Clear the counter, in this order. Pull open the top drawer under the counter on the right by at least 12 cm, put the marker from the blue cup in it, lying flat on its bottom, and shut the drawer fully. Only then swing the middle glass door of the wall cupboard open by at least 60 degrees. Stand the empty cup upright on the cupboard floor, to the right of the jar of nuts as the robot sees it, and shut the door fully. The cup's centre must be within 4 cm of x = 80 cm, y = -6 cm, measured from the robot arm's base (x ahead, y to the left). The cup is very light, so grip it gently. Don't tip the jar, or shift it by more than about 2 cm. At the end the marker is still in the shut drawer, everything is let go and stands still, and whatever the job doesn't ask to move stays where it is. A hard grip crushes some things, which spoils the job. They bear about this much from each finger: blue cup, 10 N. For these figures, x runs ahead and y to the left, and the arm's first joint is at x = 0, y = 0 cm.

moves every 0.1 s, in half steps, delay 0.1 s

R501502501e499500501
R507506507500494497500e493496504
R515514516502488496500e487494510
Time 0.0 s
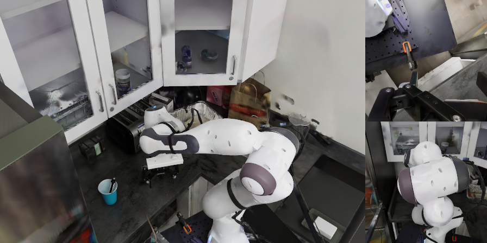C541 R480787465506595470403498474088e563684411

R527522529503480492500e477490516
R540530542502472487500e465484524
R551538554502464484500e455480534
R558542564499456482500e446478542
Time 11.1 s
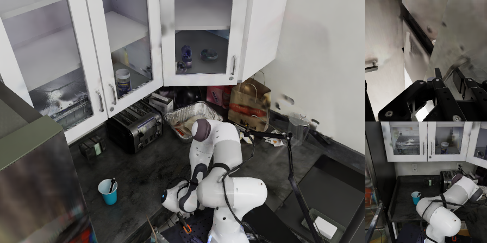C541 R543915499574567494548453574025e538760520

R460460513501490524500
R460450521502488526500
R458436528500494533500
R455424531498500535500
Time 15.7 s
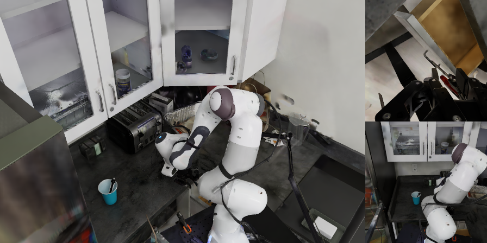C541 R513851518543590493590457506033e550698492

R460450507537550507500
R457450507537550507500
R455452507537550507500
R455452507538550505500
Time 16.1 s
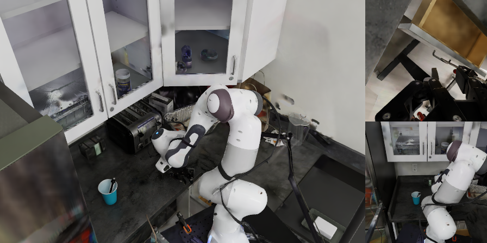C541 R506845519539592496588461474033e547693486

R453452509538550505500
R453452509538550505500
R466462510531536504500
R479472509524522502500
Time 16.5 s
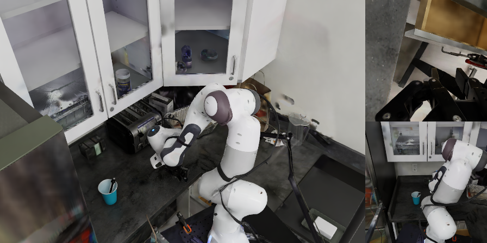C541 R501840519537593498582466453033e544690482

R491482508517512501500
R494488505513506502500
R494490505511504503500
R493490507511504503500
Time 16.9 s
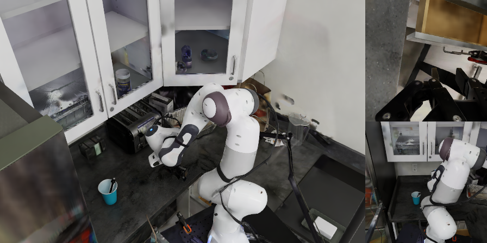C541 R500839519537593500580468449033e543688479

R496490507510502502500
R500492506506502500500
R500496503
hold
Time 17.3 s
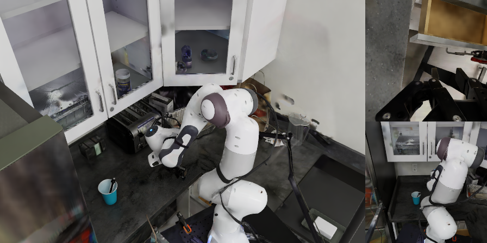C541 R499838520537593504579471447033e541687477

hold
R500504500
R499504499
R499504499
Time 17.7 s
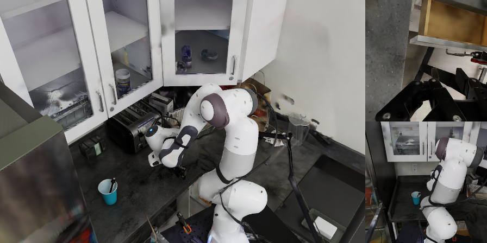C541 R500838520537593504579471446033e541687476

R497504497
R497504497
R497504497
R497504497
R483492499507514502500
R469480502515528505500
R456470503524538505500
R450460508528544504500
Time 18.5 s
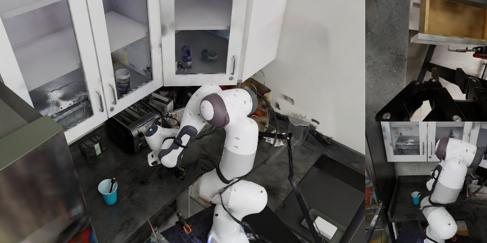C541 R496837519534594503572476434033e540686475

R450452511532546502500
R452450513532546502500
R453450511532548502500
R454454510531548504500
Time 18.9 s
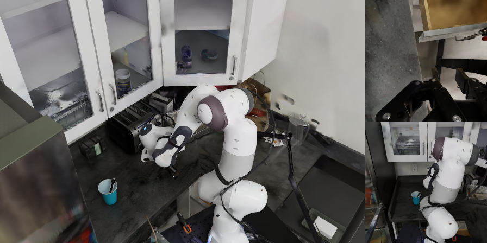C541 R487832519533594508554488417033e537685472

R456458509531550504500
R455462507530550505500
R453466506528550506500
R455470504527550508500
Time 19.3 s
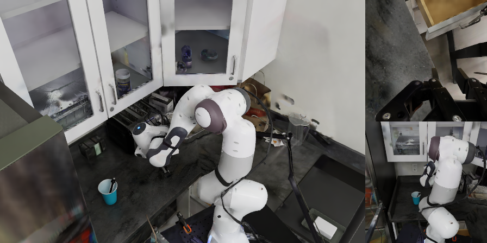C541 R480829519531594511534500406033e534684469

R455472504525550509500
R455474504525550509500
R453476506525550512500
R452478504525552512500
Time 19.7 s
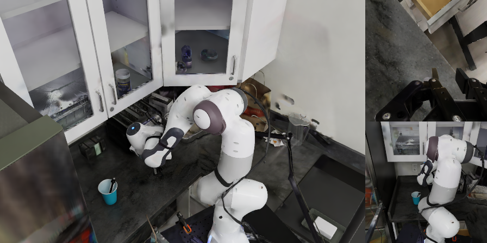C541 R472826518528595515506513401033e532684468

R450478506525552512500
R450480506525550512500
R449480507525550512500
R449482507525550512500
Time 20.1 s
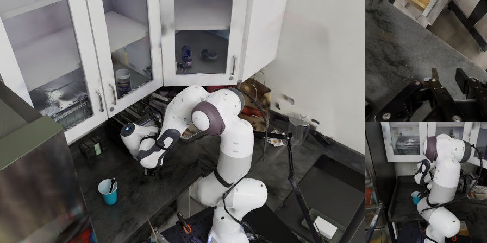C541 R464824517525595518479523405033e530684467

R450484508525550512500
R450486511525548512500
R450488511525548512500
R450490511525548512500
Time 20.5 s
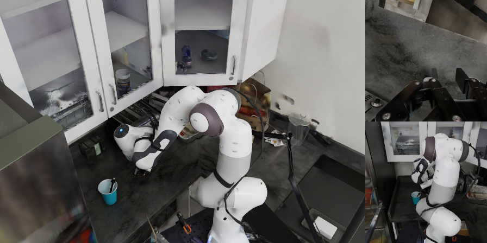C541 R457822516522595521456529415033e528685467

R452492513524550511500
R452492513525550509500
R453494514524550511500
R453498514524550511500
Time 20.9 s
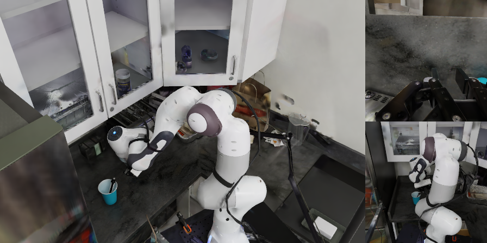C541 R447821515519595526431532435033e525686468

R454502516522550512500
R454504516521550513500
R453508517519548515500
R453510517519548515500
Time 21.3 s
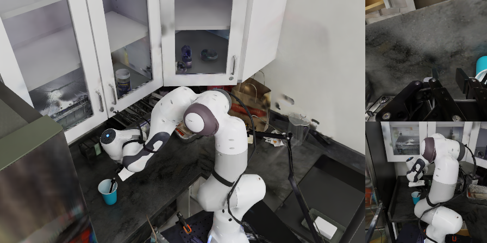C541 R441821514517594528416529454033e522688470

R453514517521548516500
R453516517521550516500
R453516517521550516500
R453516517519550518500
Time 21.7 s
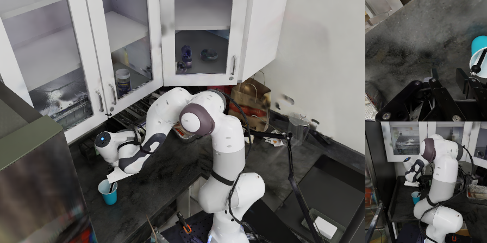C541 R433822513514594531405521479033e518690473

R453516517519548518500
R453516520521548516500
R453516520521550516500
R451516518521550516500
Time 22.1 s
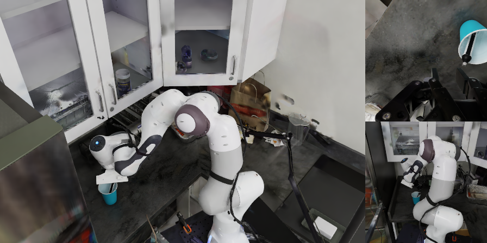C541 R424824513511593534401509508033e513694475

R451516518522550518500
R454516518521546516500
R467514520517534512500
R474512522515530508500
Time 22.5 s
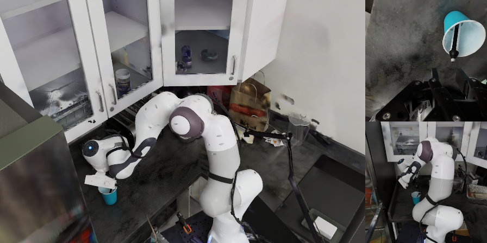C541 R418826512509592537404499527033e508697475

R479510525514526506500
R481510523514524506500
R482510522515522505500
R488508519513518502500
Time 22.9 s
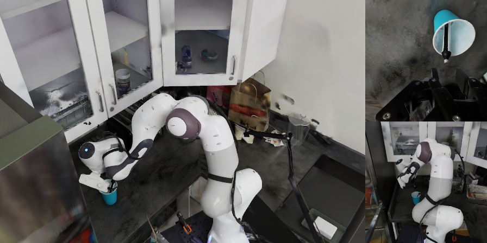C541 R414827512509592539409492540033e505699476

R488508519513518502500
R487508521513518502500
R488508522513516502500
R494508522511512500500
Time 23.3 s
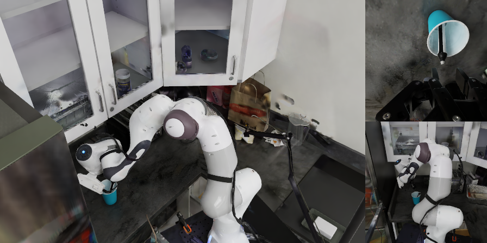C541 R411827512509591540412488547033e504700476

R498506521511508498500
R504504521510504496500
R505504523510502496500
R506504521509502495500
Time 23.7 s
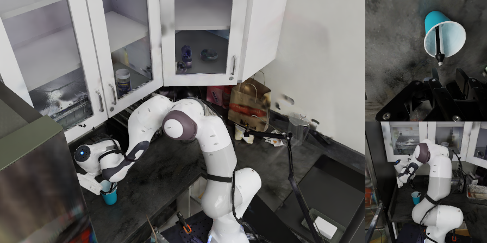C541 R411828512509591541413487548033e503701476

R506504521509502495500
R504504516507502496500
R501504510
R498502504
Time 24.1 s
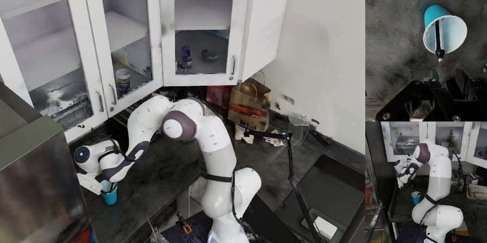C541 R412828515511589544413487548033e502701476

hold
hold
hold
hold
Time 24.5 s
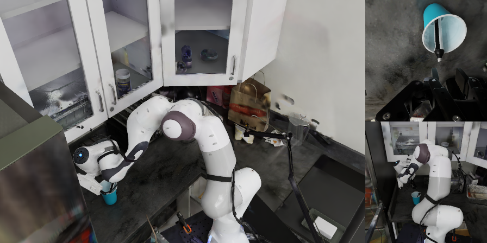C541 R411828515511589544413487548033e501702477

hold
R503516509497506497500
R504532516495512494500
R503556527490520493500
R499576531486526491500
R498586530485528492500
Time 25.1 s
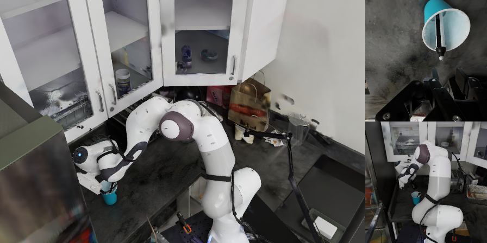C541 R413834520518589542417491555033e498708480

R496588528483528491500
R497574517486522494500
R498560510489516497500
R498546504492510500500
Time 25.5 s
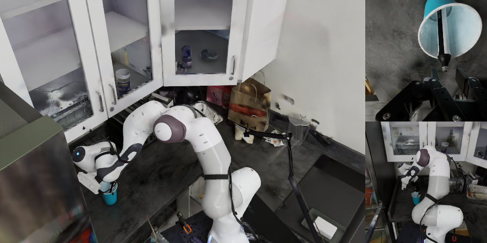C541 R414845524524590537422495563033e494715484

R501536501493506498500
R500522497494504500500
R499512496
R497506494
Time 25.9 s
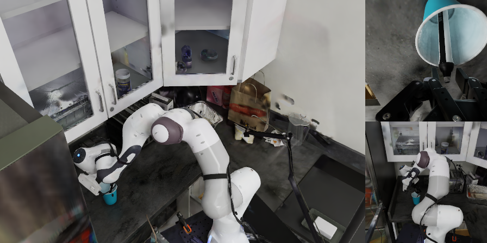C541 R414849525526590536423497564033e493719486

R497502494
R497502494
R499502493
R499502493496502501467
R500502494496500501467
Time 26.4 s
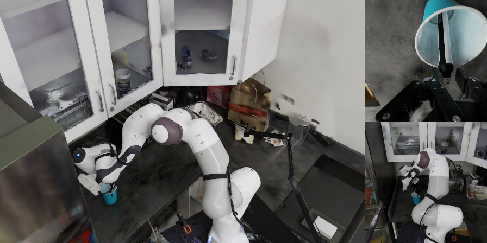C541 R414849525526590535424497565031e493719486

R500502497497500500470
R499502499499498501478
R499502499499498501478
R499500499499498501478
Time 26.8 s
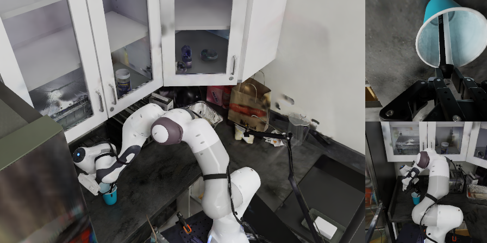C541 R414849525526590534424497565022e493719486

hold
hold
hold
hold
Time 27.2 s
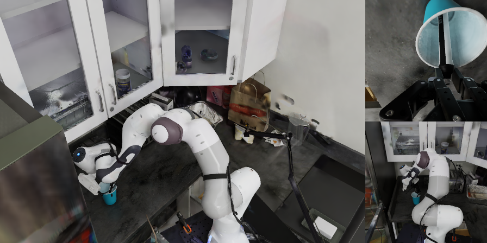C541 R414849525525591534424497565022e493719486

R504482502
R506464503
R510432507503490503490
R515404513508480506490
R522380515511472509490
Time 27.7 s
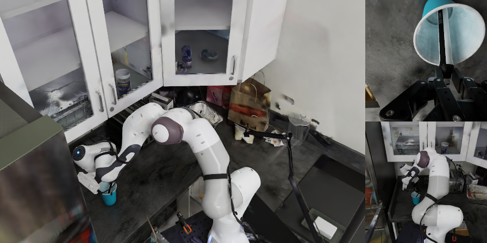C541 R412843526521591535421495561019e496714484

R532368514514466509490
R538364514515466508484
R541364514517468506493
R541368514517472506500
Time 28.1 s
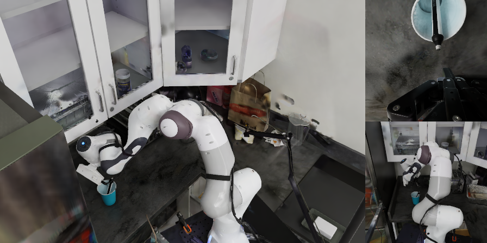C541 R413825528510591541413488549001e503704480

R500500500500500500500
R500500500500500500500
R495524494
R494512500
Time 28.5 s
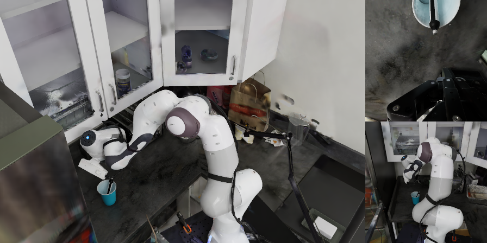C541 R414823528509591541412488547001e507699478

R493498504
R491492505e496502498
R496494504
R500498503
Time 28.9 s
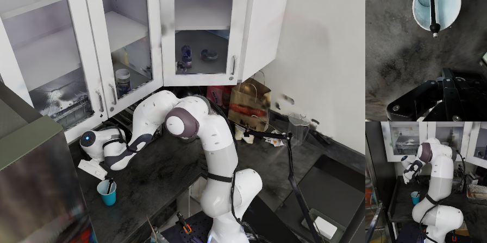C541 R413822528508591541413487547001e506700479

hold
hold
hold
R492516488500504494514
R484530477499506493510
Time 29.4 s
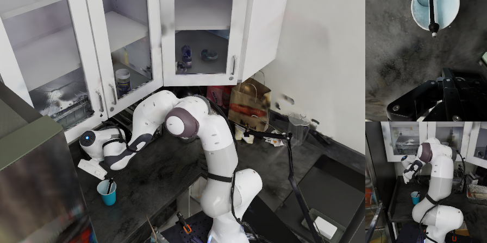C541 R413823528509591541413487547003e505701479

R469548461498510489522
R458562452495512486514
R464550465495510489513
R472562479493510490511
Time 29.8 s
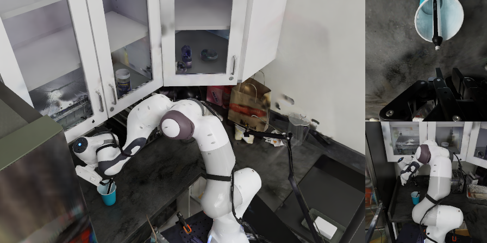C541 R408830521516590539414494551027e499707480

R483568494493512490508
R491554503495510491506
R498554510496508493500
R502548514496506496500
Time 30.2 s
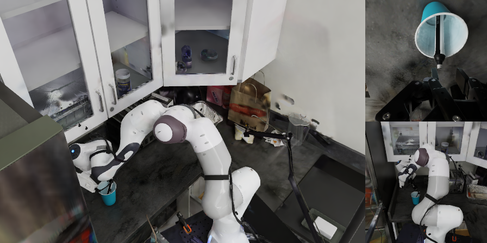C541 R407838520521591537416498554034e494713482

R507542516497506497500
R504530513
R502524511
R501520510
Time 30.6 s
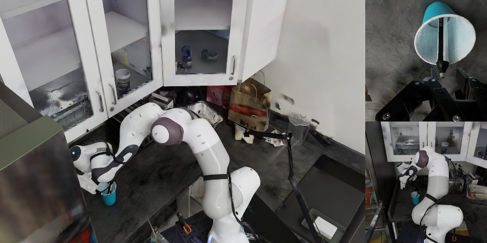C541 R409844522523591535417500556034e492717484

R501520510
R501518510
R498518510
R497518511
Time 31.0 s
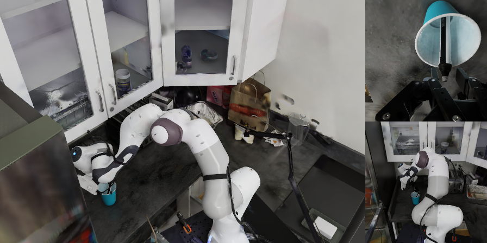C541 R410847523525591534418501557034e492719485

R495518513
R495518513
R494514511
R493510510
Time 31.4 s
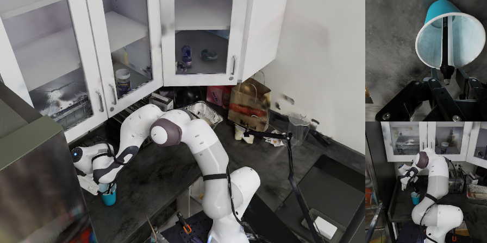C541 R411849523525591533418502557034e491720485

R491506508
R490502510503496503500
R493502507
R496502504
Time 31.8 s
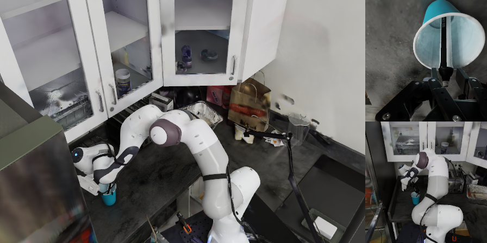C541 R410849524524591535417500556034e491720485

hold
hold
hold
hold
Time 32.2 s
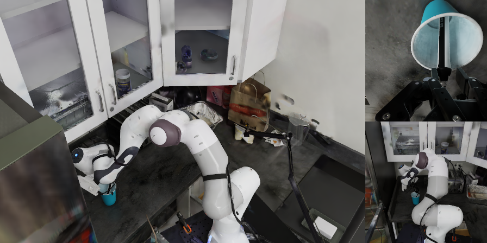C541 R410849524523591535417500556034e491721485

hold
R501500499
R504502496
R504504496500500500495
R506506497500500500495
R506504497
R506502497
R504502496
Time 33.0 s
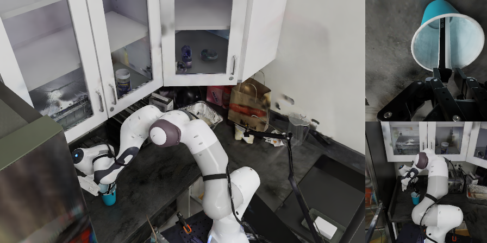C541 R410850524523591535417500556029e491721485

R504500496
R504500496500500500471
R506500497500500500471
R506500497500500500474
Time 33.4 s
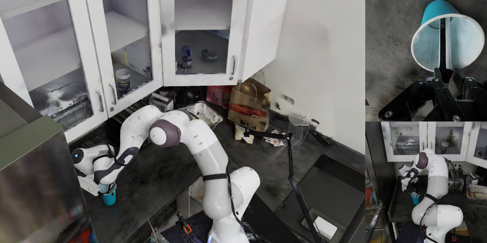C541 R410850524523591535417500556023e491721485

R506500497500500500478
R506500497500500500478
R506500497500500500478
R506500497
R506500497
R504500499
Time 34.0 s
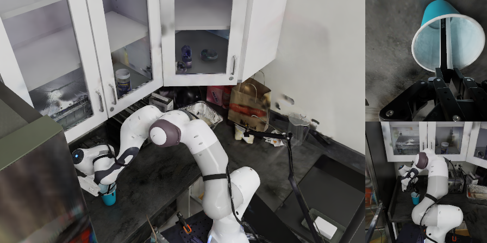C541 R410850524523591535417499556023e491721485

R504500499
hold
hold
hold
